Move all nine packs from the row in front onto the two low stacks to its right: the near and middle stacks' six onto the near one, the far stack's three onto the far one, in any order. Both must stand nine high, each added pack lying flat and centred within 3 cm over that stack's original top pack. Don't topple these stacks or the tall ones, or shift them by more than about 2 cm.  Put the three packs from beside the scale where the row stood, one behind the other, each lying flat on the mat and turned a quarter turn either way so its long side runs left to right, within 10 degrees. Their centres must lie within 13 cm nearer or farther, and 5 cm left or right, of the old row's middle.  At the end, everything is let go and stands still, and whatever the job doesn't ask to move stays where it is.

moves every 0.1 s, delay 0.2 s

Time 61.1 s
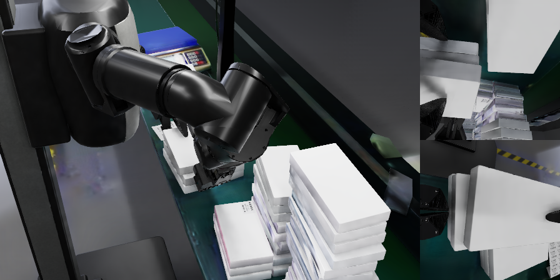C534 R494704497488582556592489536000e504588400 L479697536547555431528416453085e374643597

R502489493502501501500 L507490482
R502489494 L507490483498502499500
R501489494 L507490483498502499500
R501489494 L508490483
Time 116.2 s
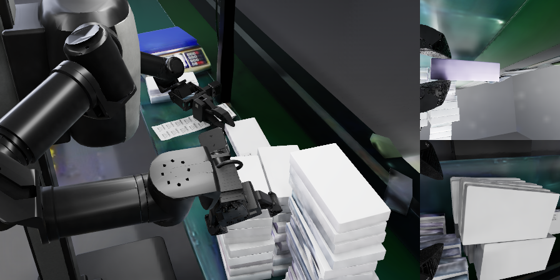C534 R518674431524584548594466511092e418609382 L517710578569515430504402483031e414648606

L500501498
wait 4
L501506500
L502512501
L502510501
L503510502
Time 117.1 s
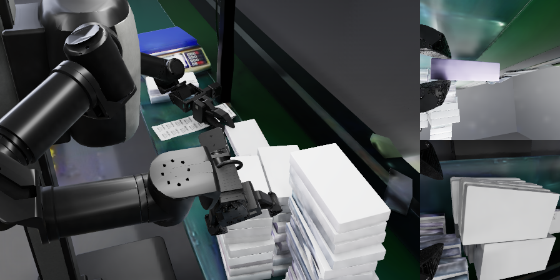C534 R518674431524584548594466511092e418609382 L517712577569515429504402483031e415649606

L503512502500501500490
L503511501
L503502500500500500514
L502498499501500501506
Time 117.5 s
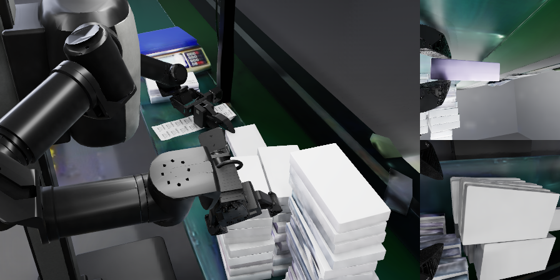C534 R518674431524584548594466511092e418609382 L518716578569515429504401483031e420649605

L500499499504499506518
L499502501507499511514
L498503503509499514517
L499504504511498515511
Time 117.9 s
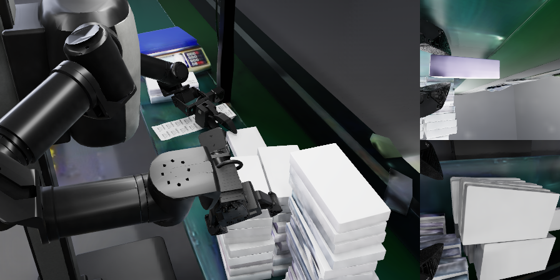C534 R518674431524584548594466511092e418609382 L519717577568523430511403480043e419649605

L497504506512498515511
L495504507511498514507
L493502509510499511505
L490502509510501509500
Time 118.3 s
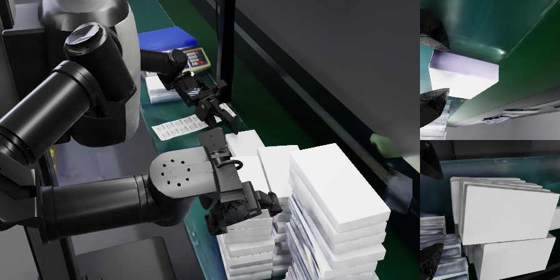C534 R518674431524584548594466511092e418609382 L518720579561549438534413465059e414649606

L489501510509502508500
L493494508510507503507
L496488505510512499507
L499489503508510498505
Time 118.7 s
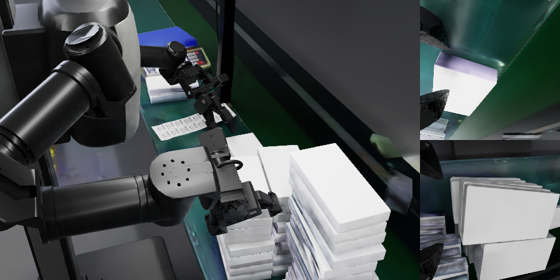C534 R518674431524584548594466511092e418609382 L514721582553564445543423453062e412648607

L499489503508510498507
L496488501509513498506
L500488503507510497505
L500488503507510497508
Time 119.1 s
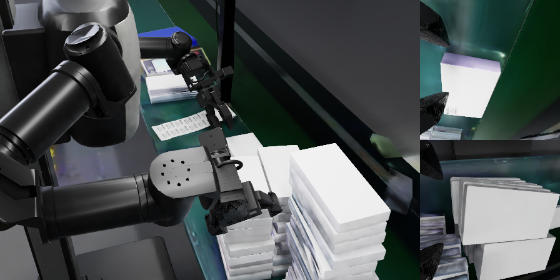C534 R518674431524584548594466511092e418609382 L513718582547569445535429439069e414645610

L496488502509513498506
L500488502507510498505
L500489503508510498507
L497489502510513498506e507481515
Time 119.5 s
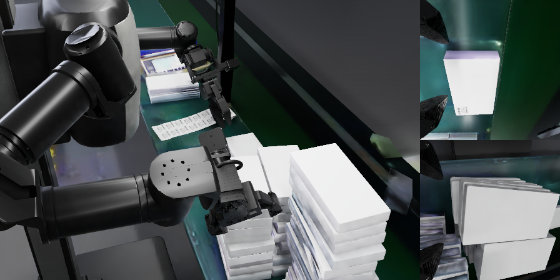C534 R518674431524584548594466511092e418609382 L513712583540574446519436426077e417640614

L499488502507510498505e505480515
L497489504508510498508
L496489503509512498506
L499488502507510498505
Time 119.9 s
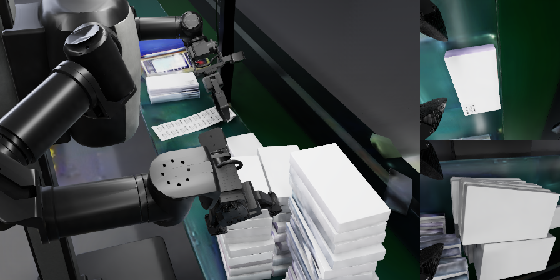C534 R518674431524584548594466511092e418609382 L513708584535578448507443418083e420635618

L500495502503504499500e503489507
Le500492505
L497501503
hold
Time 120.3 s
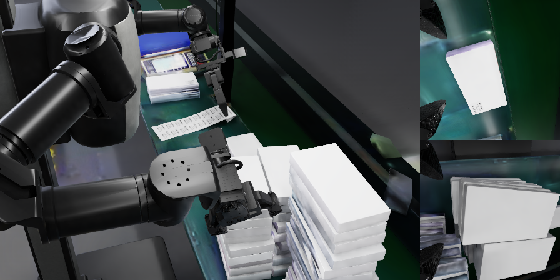C534 R518674431524584548594466511092e418609382 L512704584531581451496450414089e422631621

hold
hold
hold
hold
hold
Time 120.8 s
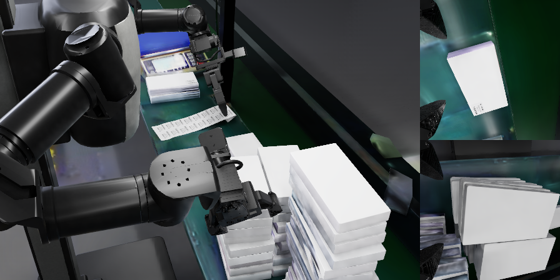C534 R518674431524584548594466511092e418609382 L512704584531582451496450414089e422631622

hold
L500501501e499501499
L499502504500499499500e494503499
L496502508499497498500e487506498
L493504513499495497500e479508497
L491505520500493496500e473508496
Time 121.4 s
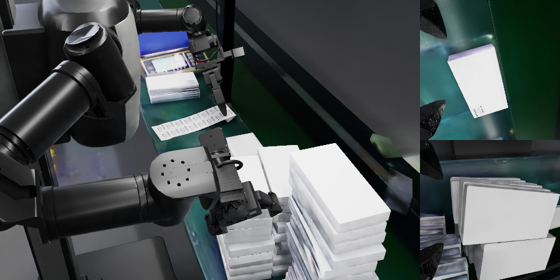C534 R518674431524584548594466511092e418609382 L512705586531582452496450413089e421631622

L486505527502492496500e469507495
L482504535503492496500e465505495
L478503541504491496500e464502495
L475502546506491497500e463499495
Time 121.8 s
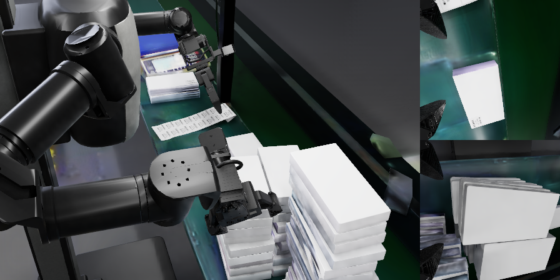C534 R518674431524584548594466511092e418609382 L507707595541580457502452412089e409634620

L471500548507492498500e465496495
L471497547507493498500e467493495
L472496544508494499500e470492496
L475495538507495500500e475492496
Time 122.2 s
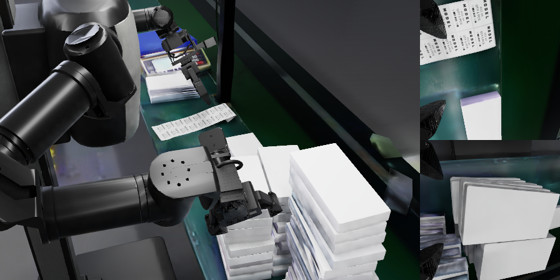C534 R518674431524584548594466511092e418609382 L497708614548582469510459409089e395633618

L481495528506497499500e481493497
L488497517504498499500e488495498
L494499506e495498499
L498499502
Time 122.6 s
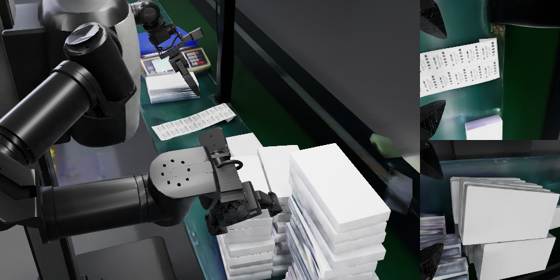C534 R518674431524584548594466511092e418609382 L488706627551584480515468406089e386631616

hold
hold
hold
L502502512502499500500e503499502
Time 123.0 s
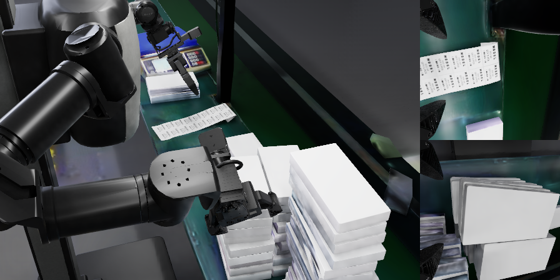C534 R518674431524584548594466511092e418609382 L487706628551584480516469406089e385630616

L505505543507496499500e507497506
L506506578513494498500e511493510
L501505599517494498500e514490512
L494501600518495499500e514489512
L488498584515497501500e512490510
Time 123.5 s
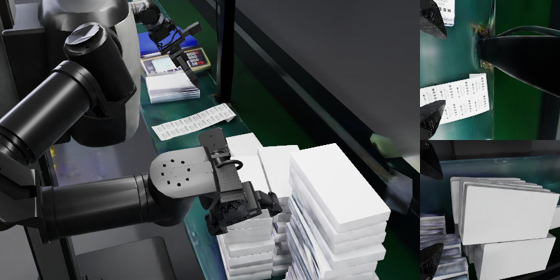C534 R518674431524584548594466511092e418609382 L489707651554584495520482404089e387628619

L490497553510499502500e509493507
L496498522504499501500e504497503
L499500504
hold
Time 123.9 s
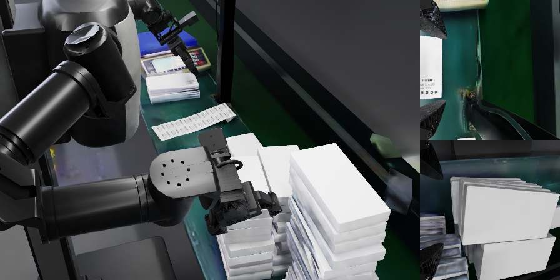C534 R518674431524584548594466511092e418609382 L485707680553584513524500403089e391625622

hold
hold
L504504501498500507489
L509507502496500514489
L511501504498501510491
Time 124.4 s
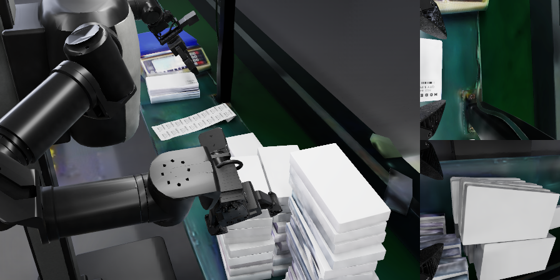C534 R518674431524584548594466511092e418609382 L485708680551585512524500403089e394624623

L510502505499501510484
L507509503497500515487
L513504501497500510491
L511507499499500504492
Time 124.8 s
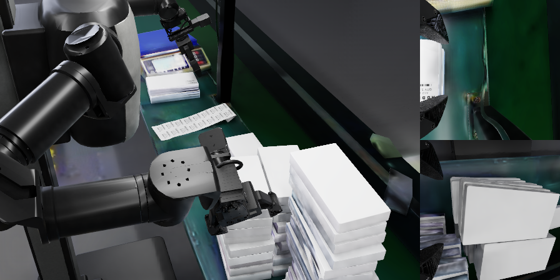C534 R518674431524584548594466511092e418609382 L487711682534594509524500403073e408622627

L502513500500500503494
L500516498499500503500
L502515499
L502515500499500502500
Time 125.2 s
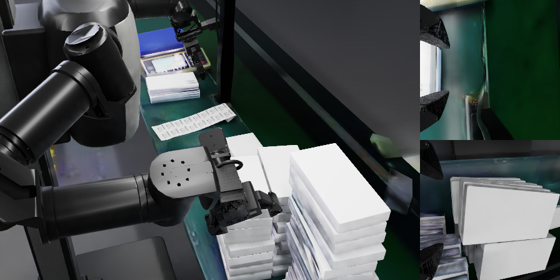C534 R518674431524584548594466511092e418609382 L490714682527596507523500403064e420623626

L501515499499500503500
L502510499
L496503497
L489499496
